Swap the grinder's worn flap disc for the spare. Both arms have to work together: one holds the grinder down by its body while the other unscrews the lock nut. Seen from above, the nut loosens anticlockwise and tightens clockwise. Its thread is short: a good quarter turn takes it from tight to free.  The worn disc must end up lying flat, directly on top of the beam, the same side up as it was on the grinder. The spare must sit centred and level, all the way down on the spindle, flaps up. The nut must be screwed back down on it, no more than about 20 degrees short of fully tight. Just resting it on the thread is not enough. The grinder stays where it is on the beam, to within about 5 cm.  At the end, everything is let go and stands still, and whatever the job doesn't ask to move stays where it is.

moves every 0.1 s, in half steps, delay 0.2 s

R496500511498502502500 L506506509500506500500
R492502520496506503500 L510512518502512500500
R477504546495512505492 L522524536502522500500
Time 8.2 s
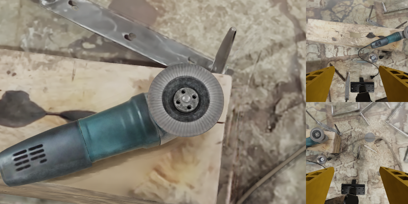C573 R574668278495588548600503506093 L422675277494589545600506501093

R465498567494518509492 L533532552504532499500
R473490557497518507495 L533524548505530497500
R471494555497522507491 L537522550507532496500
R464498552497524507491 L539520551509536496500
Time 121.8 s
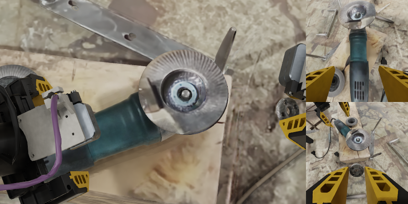C573 R535698309428568516523501597029 L472718306555575538539518409092

L499506496
L499506496
L500506498
L500504498
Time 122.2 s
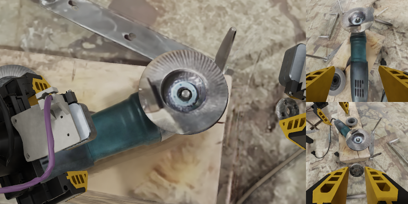C573 R535698309428568516523501597029 L472717306556573538539518409092

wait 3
R495500507499498496490 L496524501492500502500
R490498512499496494490 L492546502486498503500
R477496527499494486490 L492566502480498504500
R462500534496490480490 L494584501477498505500
R447510538492486471490 L496586499475500505500
R440516537490486463490 L497580496477500505500
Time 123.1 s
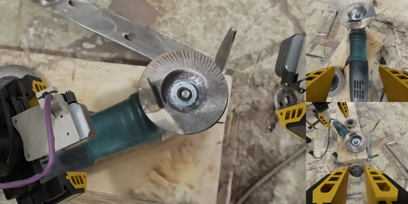C573 R533695313430569517521497598029 L472721306556575535539514409092

R436524528489486457490 L498558498484500503500
R440528517489488457490 L498536500490500502500
R465532501487494466490 L498520500
R478536492487496466490 L496518501
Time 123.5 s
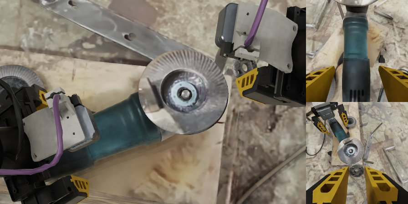C573 R520694321439578513510491599029 L472730305554579528539506408092

R483536489489498468490 L498518500
R481532496492498469490 L498518500
R478530492492498473490 L498516500
R486534491491498477490 L498512502
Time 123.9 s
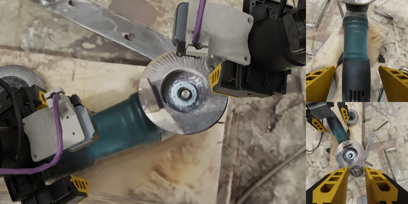C573 R513695322449585510504490599029 L471731305554579528539505408092

R498540488488502480490 L498504502
R502540491488502482490
R499538494490502484490
R494536493490500484490
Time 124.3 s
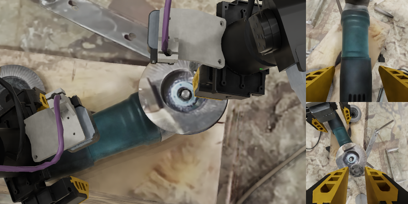C573 R509697321455589508500491600029 L471733305554580526539503408092

R492536491490500484490
R494532493493500485490
R500530492491502488490
R505524493492502489490
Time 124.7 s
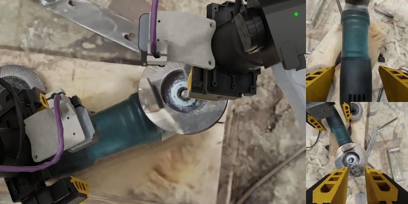C573 R507700321458591507498492600029 L471733305554580526539503408092

R507524494492504491490 L500498502500500500460
R505524495494504491490 L500498502500500500460
R505524493492502491490 L500498502500500500460
R504512497496502493490 L502498500500500500460
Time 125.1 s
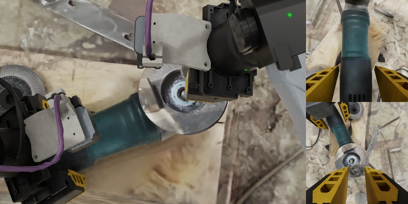C573 R507701321460591505498493600029 L471733305554580526539504408068

L502498500500500500460
R500506498 L500498500500500500460
R501510496
R502508498
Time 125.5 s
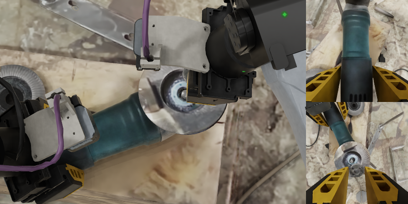C573 R507702321462592505499494600029 L471733305554580526539504408061

R500504500
hold
hold
R501498496
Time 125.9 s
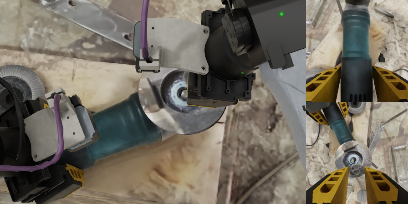C573 R507703321463593504499495600029 L471733305554580526539504408061

R501496496
R501496496
R502496498
R502496498
R502496498
R502496498
R502496498
R501496496
R502498498
R502498498
R502498498
R502498498
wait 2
R500496498
R500494498
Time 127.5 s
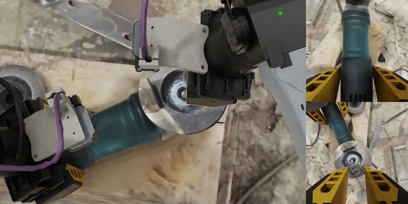C573 R507704321463593503499496600029 L471733305554580526539504408061

R500494498
R500494498
R500494498
R500494500
R500494500
R495494495 L500502500
R488494490500496502490 L500504500
R483502487500494500490 L500504500
R474506491500494502490 L500504500
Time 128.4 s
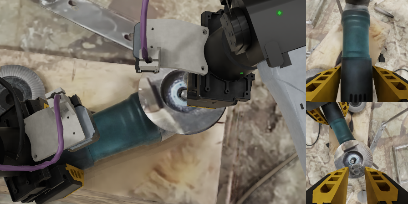C573 R507705320464593502499498600029 L471733305554580526539504408061

R477512497500494500490 L500504500
R481514506502496502490 L500504500
R488518511502498502490 L500504500
R492522512500500500490 L500504500
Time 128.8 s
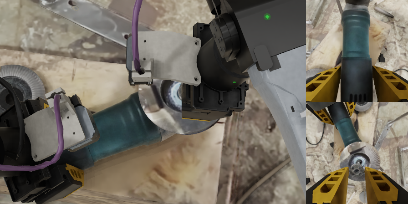C573 R505706317465594498497501600029 L471733305554580526539504408061

R491520514 L500504500
R489516517 L500504500
R489518517 L500504500
R489520517 L500504500
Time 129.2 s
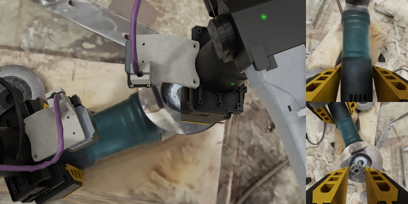C573 R505707316466594496497503600029 L471733305554580526539504408061

R489520517502500502490
R488514521 L500504500
R488512523507500503490
R488514523507500503490
R488516523505500503490
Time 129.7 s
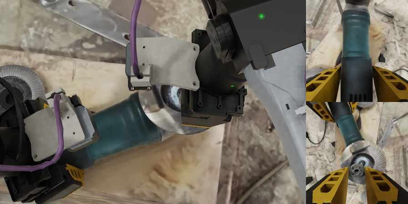C573 R506709315466594494497505600029 L471733305554580526539504408061

R488518523
R488518523
R488526521
R488526521
R488528521
R490528520
R490528519
R488526521
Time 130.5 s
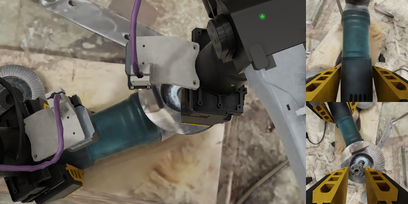C573 R506708316466594494497505600029 L471733305554580526539504408061

R487518525507500503490
R485514528507500503490
R485514528507500505490
R488518523505500503490
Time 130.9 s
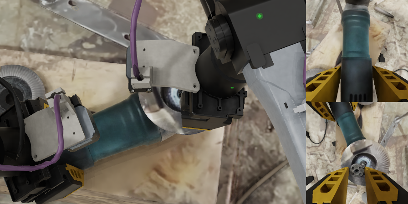C573 R506710315467594493497507600029 L471733305554580526539504408061

R492526512
R493526508
R495522505
R496512503
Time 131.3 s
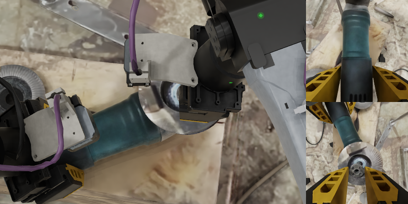C573 R505709317466594496497503600029 L471733305554580526539504408061

R498506500
hold
hold
hold
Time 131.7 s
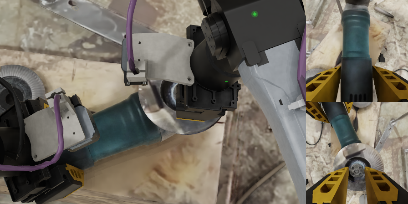C573 R504712318465594495496504600029 L471733305554580526539504408061

hold
R500500500
R500504500
R500504500
R500504500
R502504500500510500490
R502504500500520500490
R500504502500534500490
